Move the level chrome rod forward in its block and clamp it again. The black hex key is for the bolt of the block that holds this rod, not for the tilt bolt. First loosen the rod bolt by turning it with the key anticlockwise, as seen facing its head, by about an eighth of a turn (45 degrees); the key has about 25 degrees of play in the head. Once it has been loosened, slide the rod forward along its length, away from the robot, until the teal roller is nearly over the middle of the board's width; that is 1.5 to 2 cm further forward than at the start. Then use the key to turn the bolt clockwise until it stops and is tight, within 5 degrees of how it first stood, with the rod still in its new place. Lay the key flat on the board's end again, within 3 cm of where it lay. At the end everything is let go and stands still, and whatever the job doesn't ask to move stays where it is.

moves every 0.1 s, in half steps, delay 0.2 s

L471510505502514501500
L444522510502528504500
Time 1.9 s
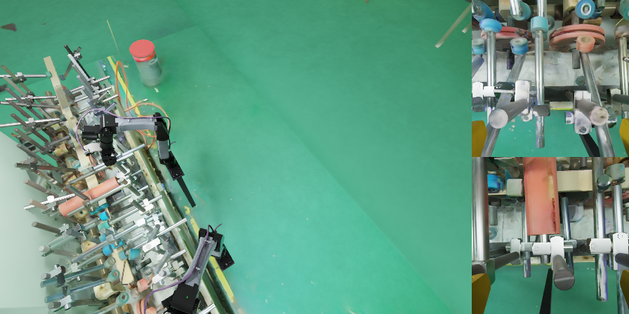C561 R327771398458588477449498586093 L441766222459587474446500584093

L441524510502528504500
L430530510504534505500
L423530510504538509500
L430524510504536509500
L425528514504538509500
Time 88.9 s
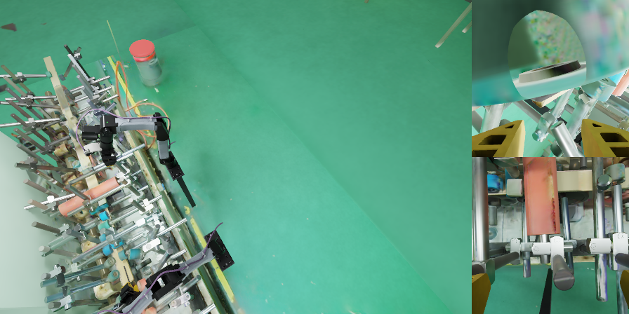C561 R327771398458588477449498586093 L369833251455555570439423521037

L484504507507488493500
L485498505505492496500
L483492501
L485490502
L487492501
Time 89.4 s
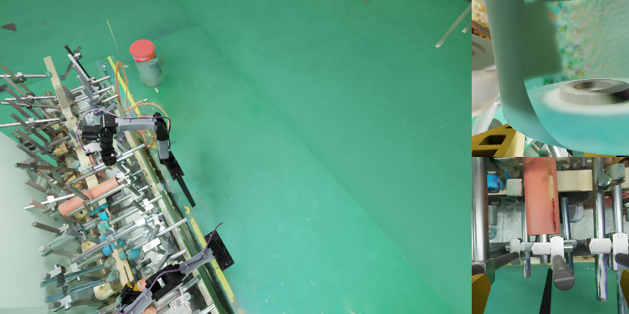C561 R327771398458588477449498586093 L369835252453553570433426511037

L487492501495500504500
L487492501494502506500
L489492503495502504500
L491492504
L493492503
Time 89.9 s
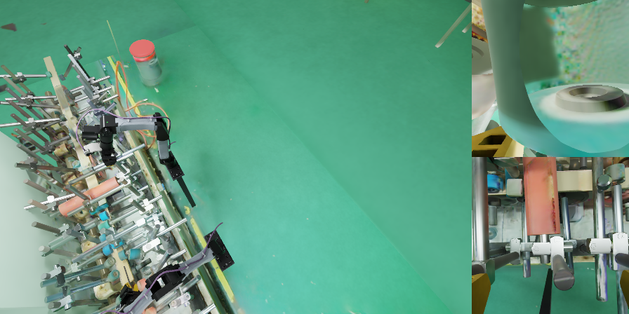C561 R327771398458588477449498586093 L368835251452553570433426511036

L494492499
L498492496
L498492496
L497492498
L498492496
L499494497
L499494497
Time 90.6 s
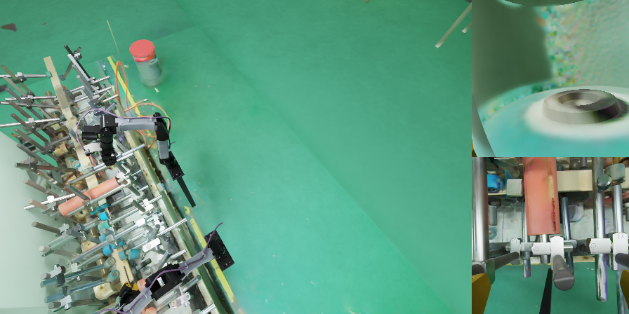C561 R327771398458588477449498586093 L367834252452553570434426512036

hold
hold
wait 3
L500500500502496497494
L499504502506492494494
L497506501508488491500
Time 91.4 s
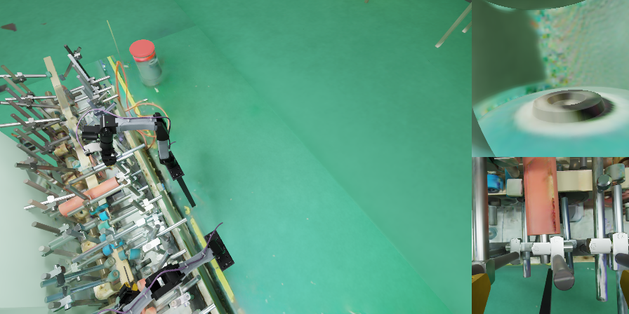C561 R327771398458588477449498586093 L367834252452553570434426512034

L497508501509488489500
L498510503512486489500
L500510504512486489500
L501512506512486489500
L500508504511488490500
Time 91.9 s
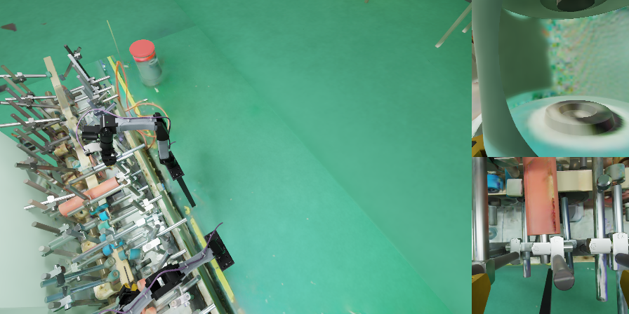C561 R327771398458588477449498586093 L366835251451554569429430504031

L498506503510488492500
L497504505510488492500
L499506506511488490500
L499504506511488490500
L499500506506492494500
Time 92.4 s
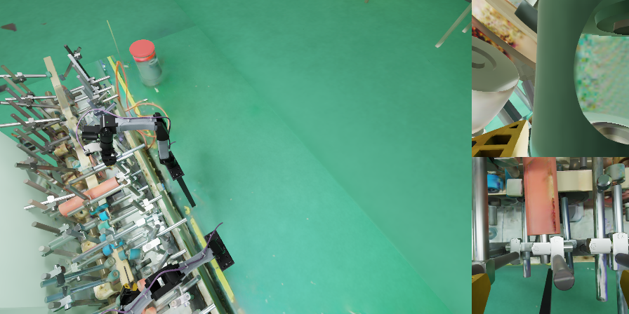C561 R327771398458588477449498586093 L366837251450554568423436494031

L500500507504494498500
L500498507
L501496506
L501494503
L501494503
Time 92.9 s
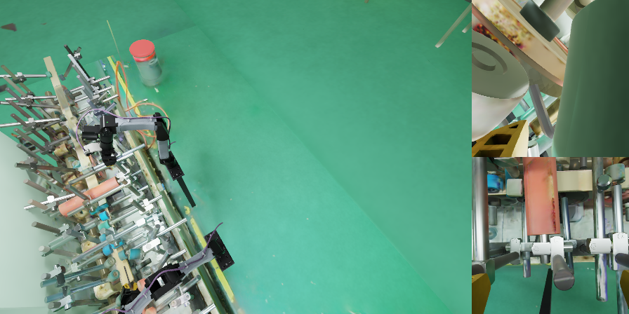C561 R327771398458588477449498586093 L365838252449554567422439490031

L501496503
hold
hold
hold
hold
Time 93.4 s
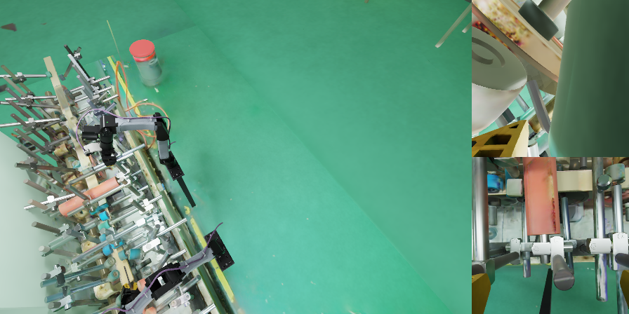C561 R327771398458588477449498586093 L366837252448554567422438490031

hold
L499498502503500499469
L499498502503500499469
L500500500501500498488
L503506499499500497495
L501506498499500497495
